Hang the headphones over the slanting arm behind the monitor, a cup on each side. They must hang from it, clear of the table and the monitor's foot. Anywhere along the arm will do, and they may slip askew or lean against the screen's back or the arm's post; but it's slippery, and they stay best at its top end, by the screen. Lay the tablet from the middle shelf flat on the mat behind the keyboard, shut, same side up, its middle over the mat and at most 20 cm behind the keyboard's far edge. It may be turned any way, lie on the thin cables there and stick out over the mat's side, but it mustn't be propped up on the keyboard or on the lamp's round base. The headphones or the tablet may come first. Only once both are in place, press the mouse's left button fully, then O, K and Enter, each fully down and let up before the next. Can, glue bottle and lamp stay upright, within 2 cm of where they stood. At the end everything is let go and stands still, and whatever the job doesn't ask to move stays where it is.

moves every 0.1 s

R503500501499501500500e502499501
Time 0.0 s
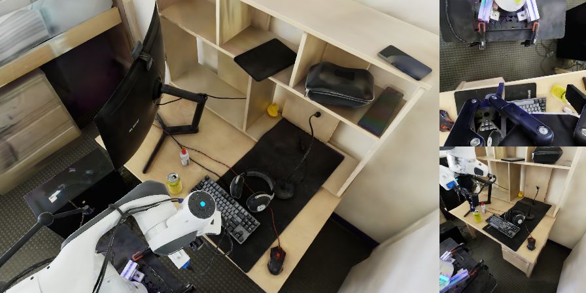C556 R466749325474596509433475570088e385682252

R510499503497503499500e507495506
R522499507494506497500e515490513
R537497513491510494500e525483522
R552496521487513491500e536478533
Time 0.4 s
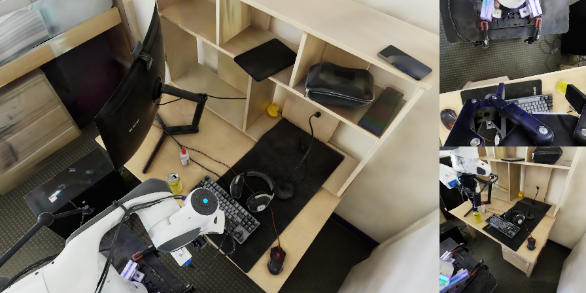C556 R471749326478597507437480575088e388680255

R565497530484516489500e547474544
R575499540482518487500e557473555
R583503550482520485500e565475566
R589509561482520483500e570480576
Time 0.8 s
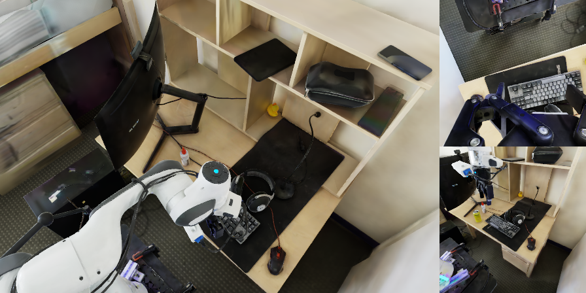C556 R490750337492600496450500587088e401674267

R591515571483520481500e574488584
R591522582485520479500e575498590
R587531593487519478500e574509595
R581539602490517477500e570520598
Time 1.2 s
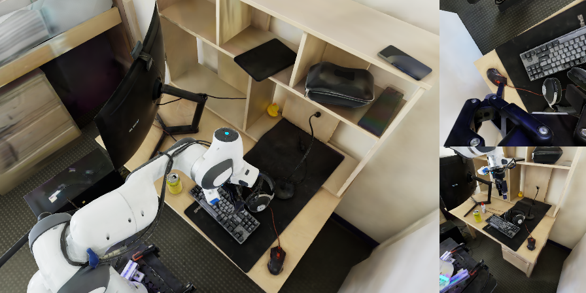C556 R513757360512598482470521593088e419672290

R573549608494515477500e566532597
R553536578497510484500e547527571
R546541579499509484500e541535568
R542544582501509483500e537541567
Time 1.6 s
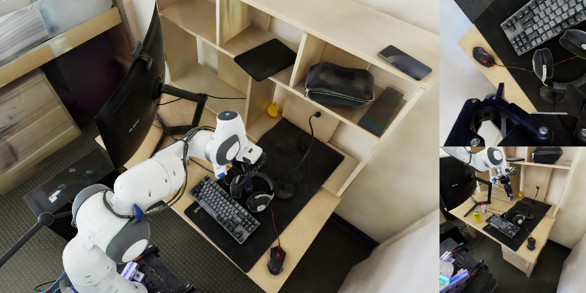C556 R527773386526594477485527595088e433680313

R538553593504509481500e536550570
R528565599505508482500e533558571
R519572596506507484500e529563568
R513571587507506486500e524564561
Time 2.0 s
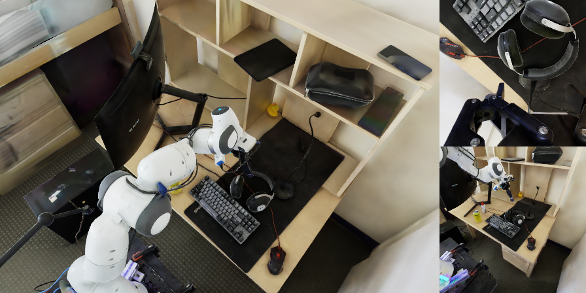C556 R531793412540590480496523597088e441694331

R509563575507505488500e518559550
R507551562507504490500e514552539
R506537549507503493500e510542529
R507521535505502495500e506529519
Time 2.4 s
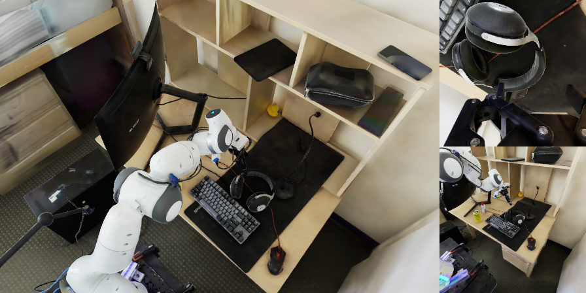C556 R530811429545588484501518598088e445708343

R508507522503501496500e504518511
R508498513502500496500
R507494508502500497500
R505494506
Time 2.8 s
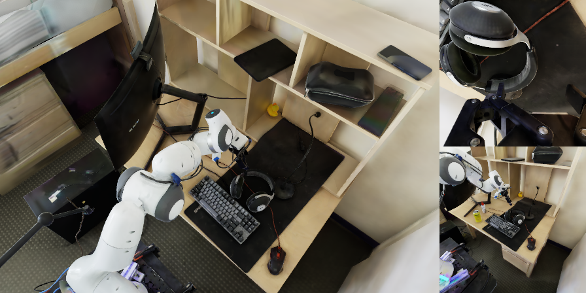C556 R531813432547587485502516599088e446711345

R504495505
R504495504
R503497504
R502498503
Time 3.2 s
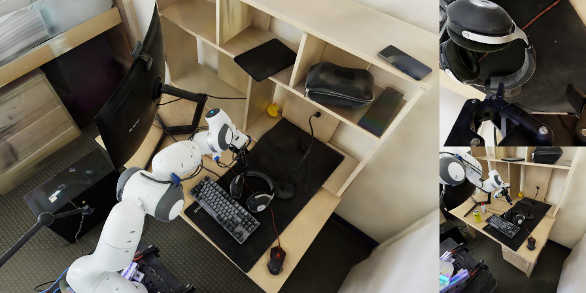C556 R532811433548587486502515599088e446711345

hold
hold
hold
hold
hold
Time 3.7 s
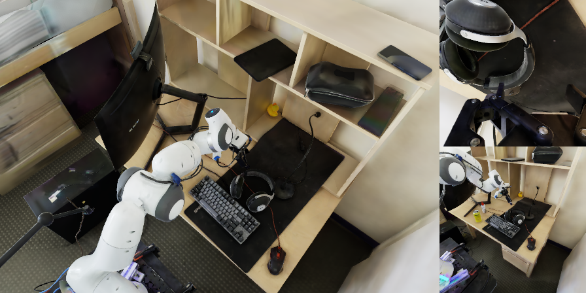C556 R532811433548586486502515599088e446711345

hold
hold
hold
R504515498499501500486
R507529498499502500486
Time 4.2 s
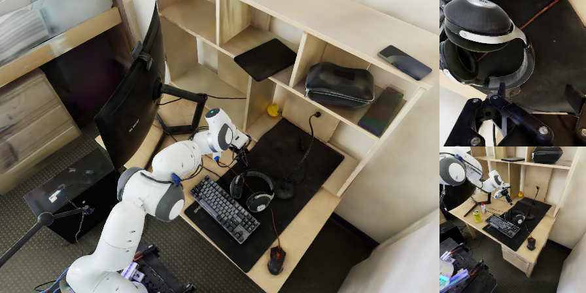C556 R532813433548586486502515599081e446712345

R508532498499503500489
R511539499500503500485
R514540500500503500487
R514534500500502499486
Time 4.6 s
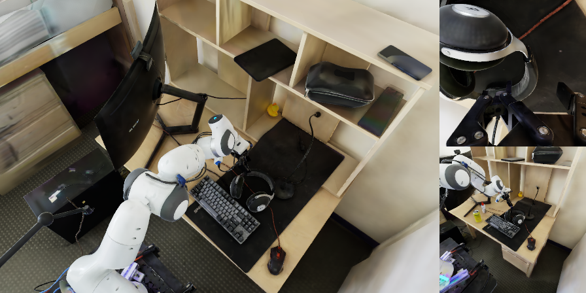C556 R534824432547587483505516599064e449719348

R515530500500501499490
R515526500
R514521499
R511513500
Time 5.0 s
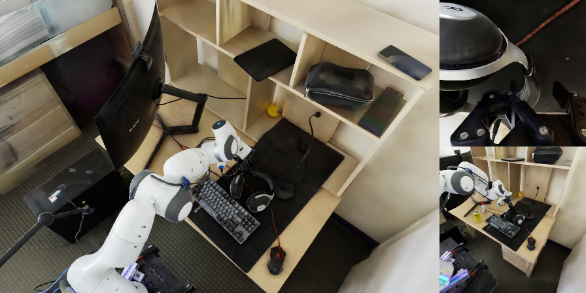C556 R537833431546587483506516599057e451725349

R510510500
R510508500
R509508499
R509508499
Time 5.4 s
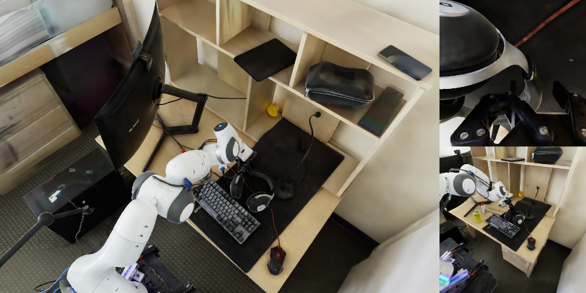C556 R539836431547587483506516599057e452728350

R509508499
R508508499
R508507499
R508506499
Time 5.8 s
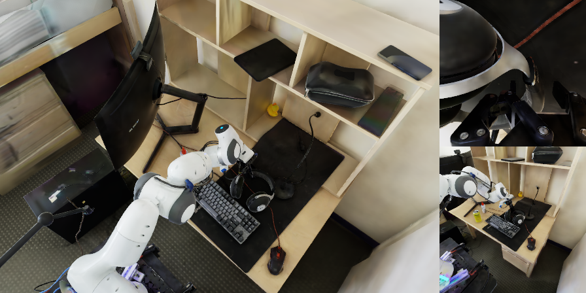C556 R540839431547587483507516599057e453730350

R506503499
R505501500
R504499500500500499460
R503499500500500499460
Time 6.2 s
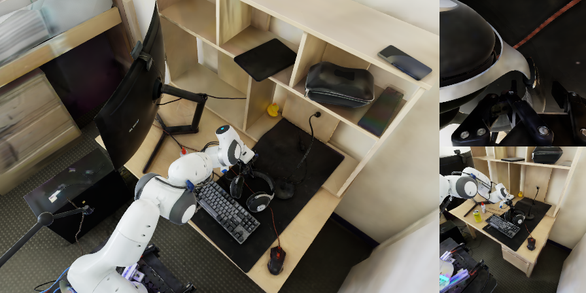C556 R541839431547587483507515599050e453731350

R503499500500500499460
R503499499500500499460
R502499500500500499464
R501499500500500499473
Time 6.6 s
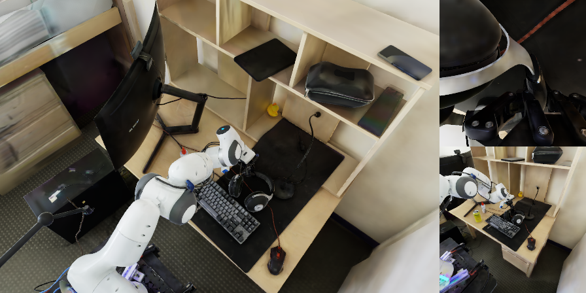C556 R542839430547587483507515599019e454731350

R499500501499500500481
R499499500499500500481
R500499500499500500481
hold
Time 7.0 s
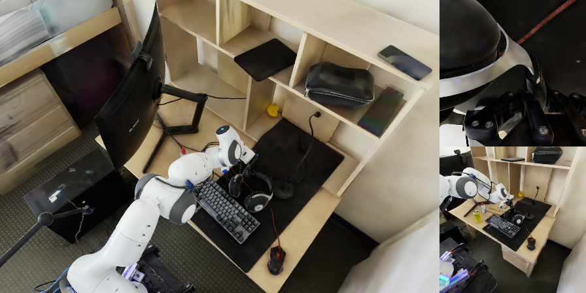C556 R542840431547586483507515599019e453732350

hold
hold
hold
hold
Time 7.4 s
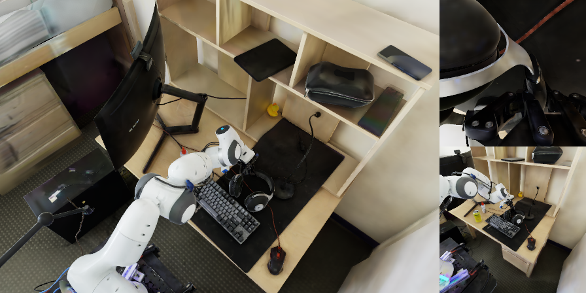C556 R542839431548586483507515599019e453732350

hold
hold
hold
hold
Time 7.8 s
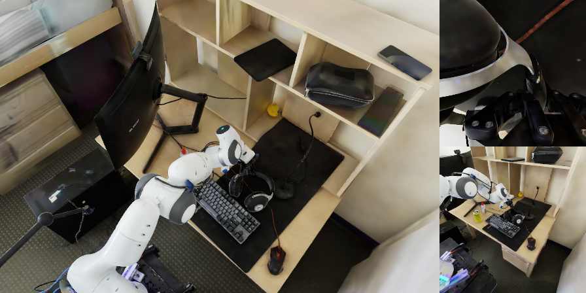C556 R542839431548586483507515599019e453732350

hold
hold
R497484502
R495468504
